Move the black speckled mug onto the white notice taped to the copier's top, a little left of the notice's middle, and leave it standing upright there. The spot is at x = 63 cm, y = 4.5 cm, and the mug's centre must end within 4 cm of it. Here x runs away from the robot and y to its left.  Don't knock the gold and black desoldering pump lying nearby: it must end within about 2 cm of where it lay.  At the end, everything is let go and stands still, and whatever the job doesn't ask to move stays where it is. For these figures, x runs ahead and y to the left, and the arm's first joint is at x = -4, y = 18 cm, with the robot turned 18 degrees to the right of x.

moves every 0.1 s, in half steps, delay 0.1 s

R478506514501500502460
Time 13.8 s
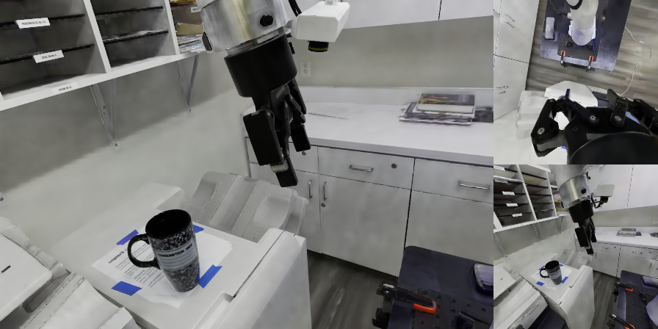C527 R512554344524597496467504406087e607476307

R456514527501500506460
R416526552501500511460
R387534574502500513467
R368540588502500513477
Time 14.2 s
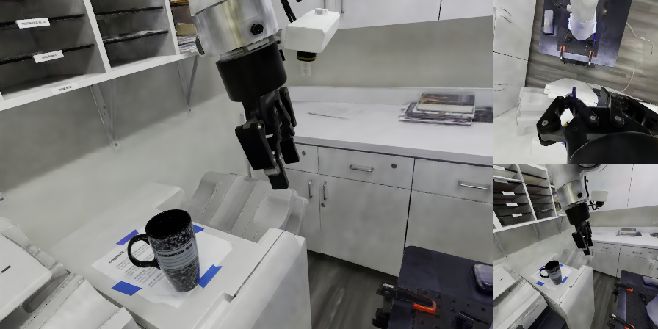C527 R504557347519598497466503406052e602475309

R356544596502498513488
R353546600502498513500
R353548600502498513500
R355552599505498513500
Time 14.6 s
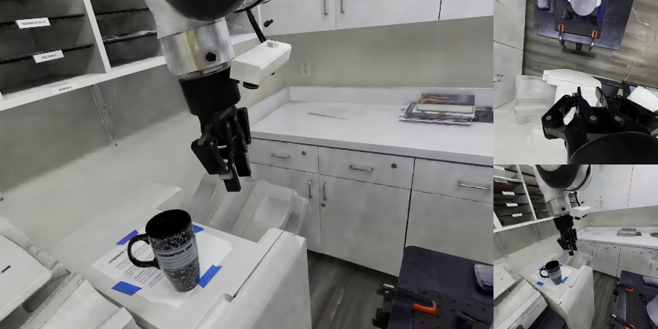C527 R484564359511599497465501406040e586473317

R356554596505498513500
R368556588505496513500
R380556582504496512500
R402552568503496510500
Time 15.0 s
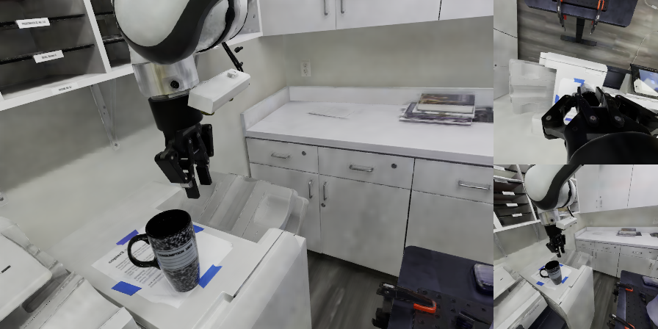C527 R466573371504600498465500406040e571475325

R419546557504496507500
R441534544504496507500
R456522532503498505500
R472508524
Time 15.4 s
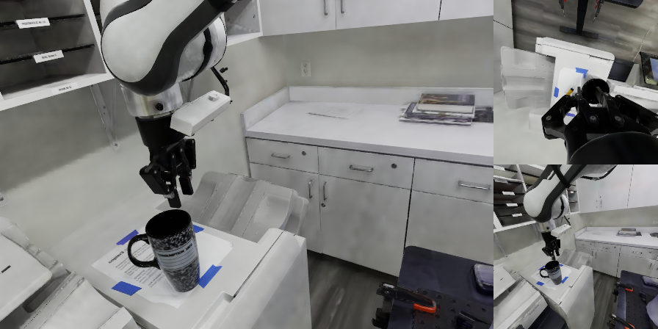C527 R457581376501600499465499406040e562478330

R482498518
R488492515
R489492514
R491494514
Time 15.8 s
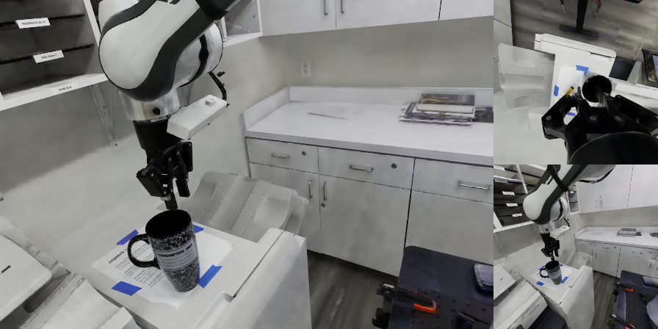C527 R456581377500600499465499406040e560478331

R491494514
R492496511
R495498507
R496500505
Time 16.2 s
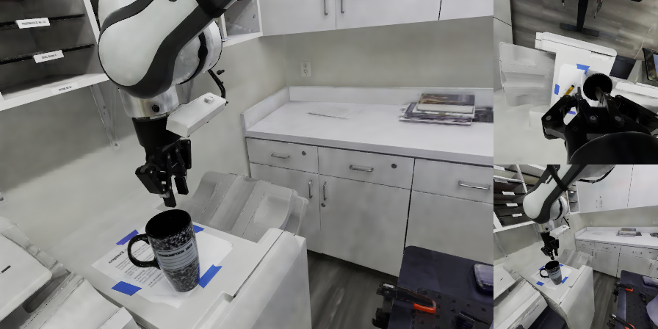C527 R455580378499600500465499406040e560478331

hold
hold
hold
hold
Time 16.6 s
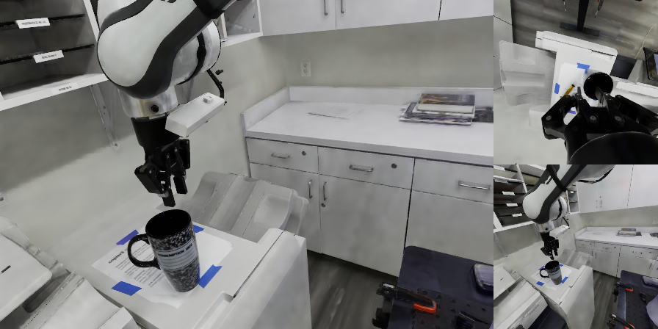C527 R455581379499600500466500406040e559479331

hold
R497520504
R495540507
R495540507
R498550505
R504548503
R504544500
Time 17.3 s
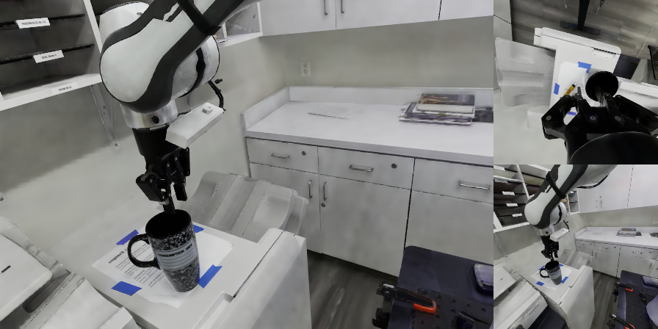C527 R453587380499600500466500406040e557480333

R508540498
R510532497
R510528497500500500483
R510524497500500500483
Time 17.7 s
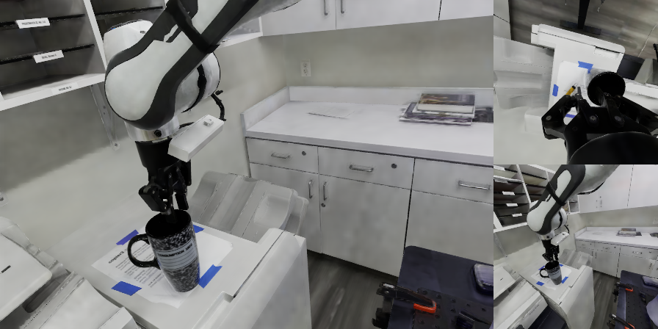C527 R453592380500600500466500406036e554481334

R510522497500500500487
R510522497
R512522496
R512516496500500500476
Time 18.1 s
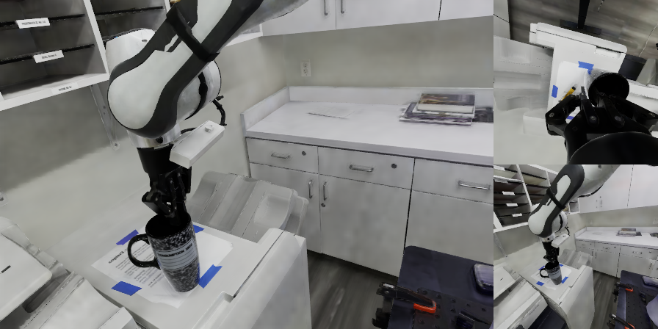C527 R453595380500600500466500406023e554482334

R512510496500500500477
R512506496500500500481
R510504497500500500490
R512504496500500500492
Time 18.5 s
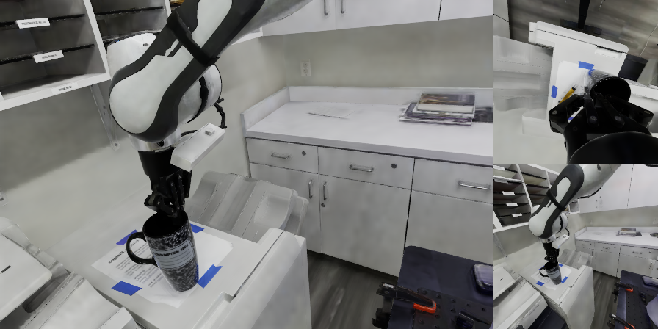C527 R453595380499600500466500406007e553482334

R512504496500500500492
R512504496500500500492
R512504496
R512504496
R512504496
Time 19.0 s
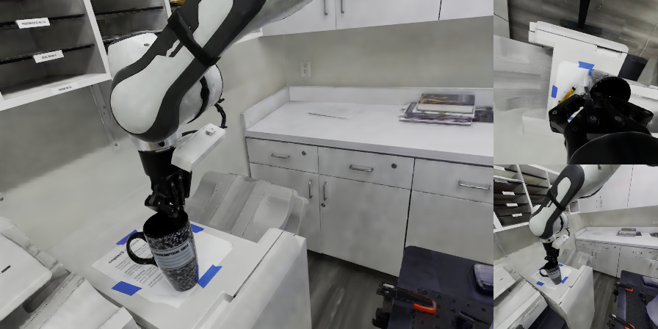C527 R453595380499600500466500406007e554482334

R510504497
R510504497
R508504498
R508504498
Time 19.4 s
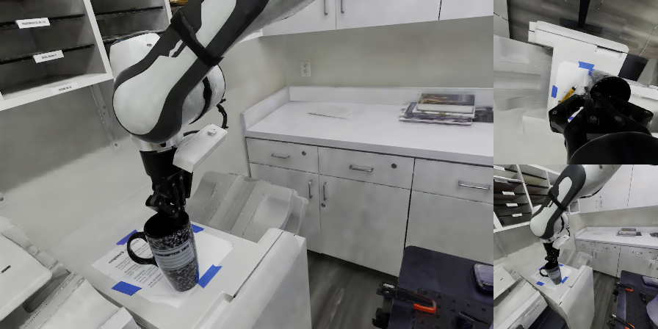C527 R453596380498600501466500406007e554481334

R508504498
R508504498
R508504498
R508504498
R508504498
R505480497
R504456498
R481432512
R455408525
R423410542
R399422552
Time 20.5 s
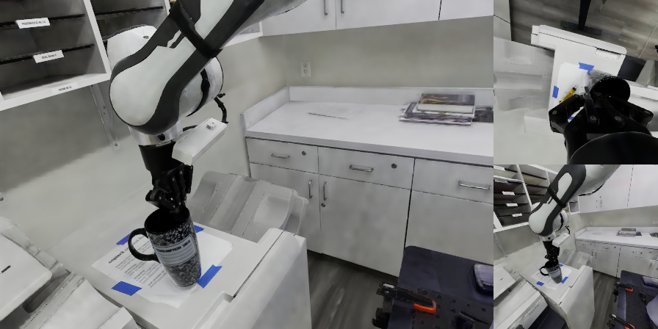C527 R453590381500600500466500406007e553482335

R394446552
R396480551
R402498546
R411504541
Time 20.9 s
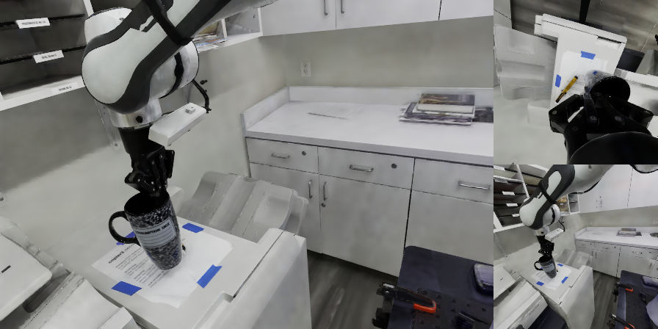C527 R442587387499600500466500406007e547486338

R422498536
R436488528
R449484519
R462484513
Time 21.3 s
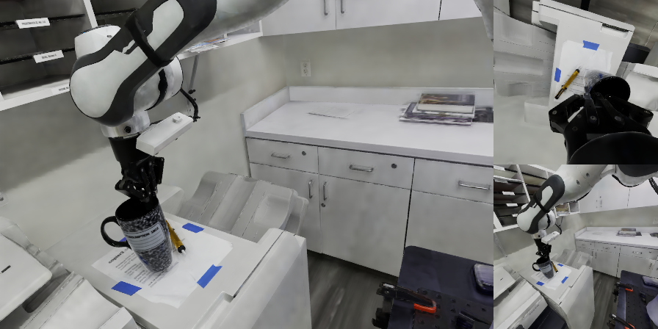C527 R436592391500600500466500406007e541491341

R469486509
R472488507
R472488507
R471488508
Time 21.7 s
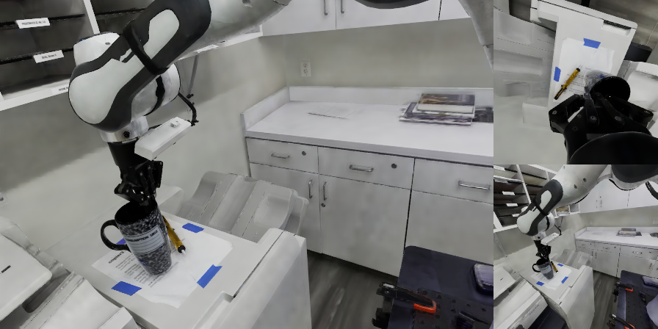C527 R435595391501600500466500406007e539493342

R469488509
R469484509
R468484507
R469484509
R469484509
R468484507
R469484509
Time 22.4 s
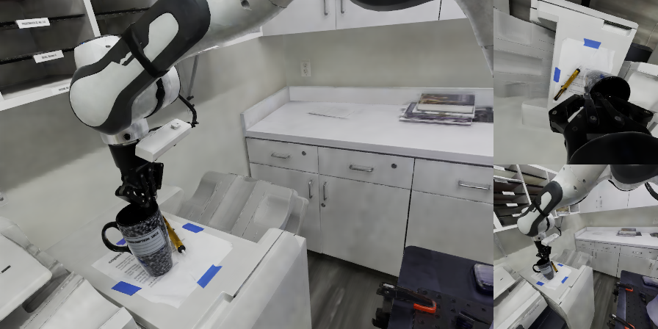C527 R435595391501600500466500406007e538494343

R471484508
R476484506
R483484502
R492486497
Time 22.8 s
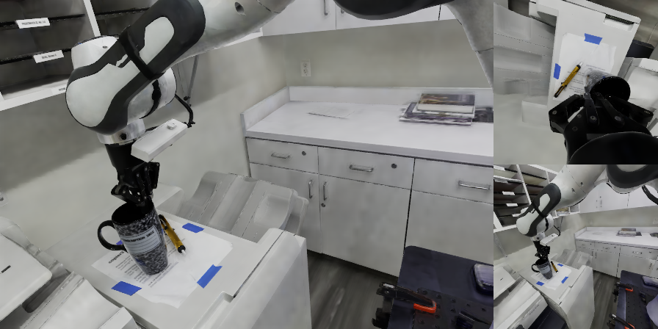C527 R432595393499600500466500406007e537495343

R499486494
R504488494
R506492495
R506496495
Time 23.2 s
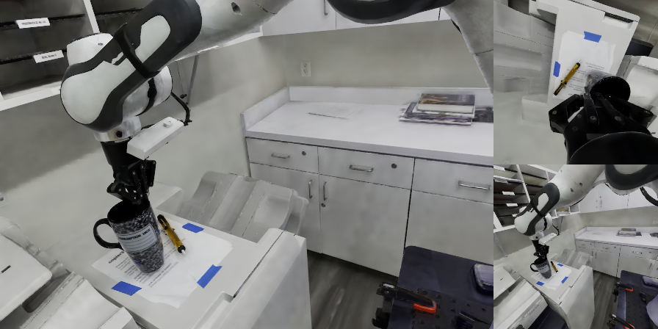C527 R431593393500600500467500406007e536496343

R507498496
R507498496
R505498497
R505498497
R505498497
R505498497
R505500497
R504500495
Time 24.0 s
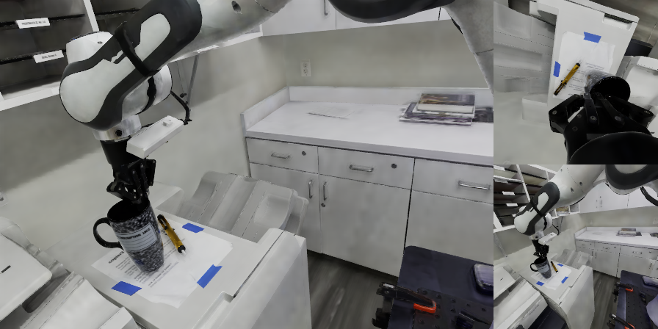C527 R431593393500600500467500406007e536495343

R503502496
hold
hold
hold
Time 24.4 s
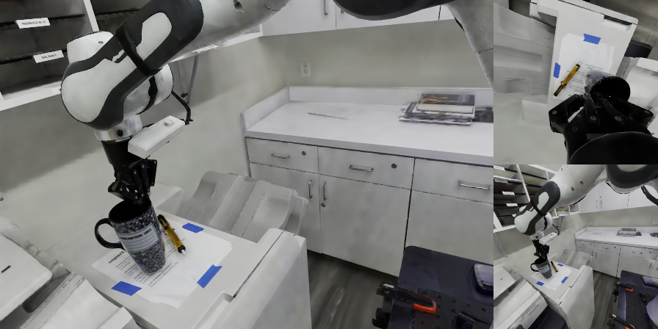C527 R432593392500600500467500406007e537495343

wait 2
R496506502
R496512502
R496512502
R496514502
R495516503
R493514504
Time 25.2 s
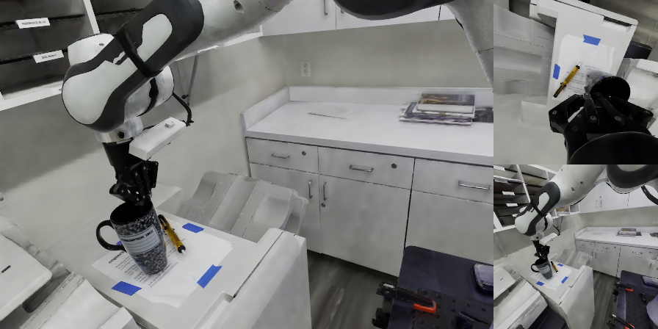C527 R433594392501600500467500406007e537495343

R491510505
R489508505
R489506505
R489506505
R489506505
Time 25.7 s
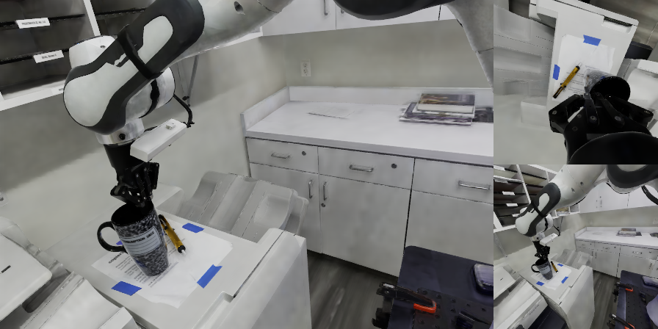C527 R433595392501600500467500406007e537495343

R491506505
R492508502
R494506501
R496506500
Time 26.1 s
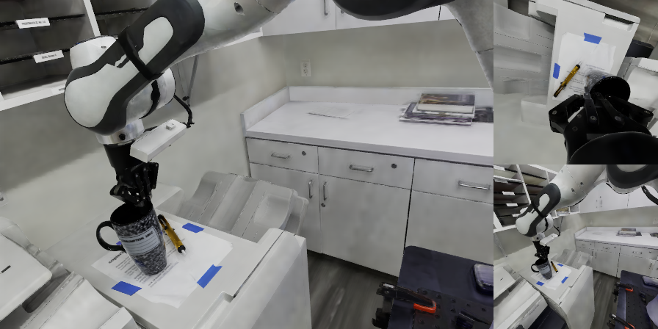C527 R432595392500600500466500406007e537495343

R496504500
R496504500
R496504500
R496504500
R496504500
R496504500
R496504500
R500500500
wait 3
R502500499500500500527
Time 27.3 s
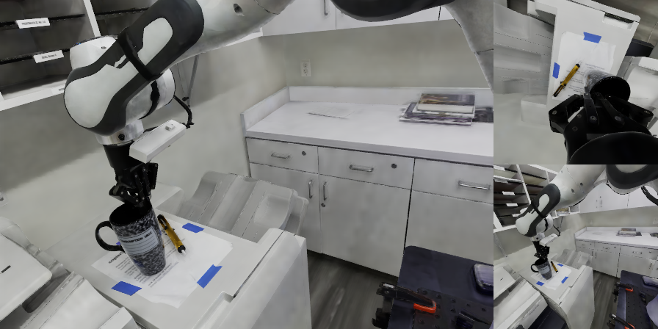C527 R431595392499600500466500406007e537495343

R502500499500500500527
R502500499500500500525
R503500501500500500515
R504500503500500500506
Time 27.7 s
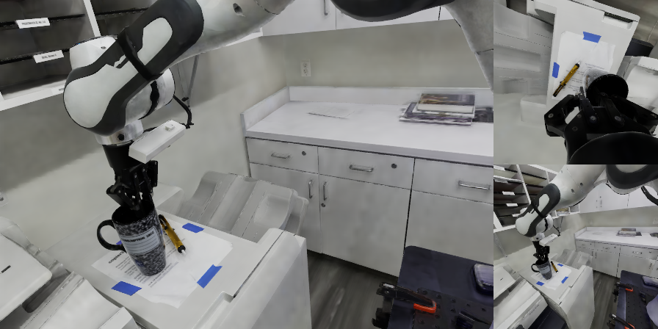C527 R431595392499600500466499406033e537495343

R504500503
hold
hold
hold
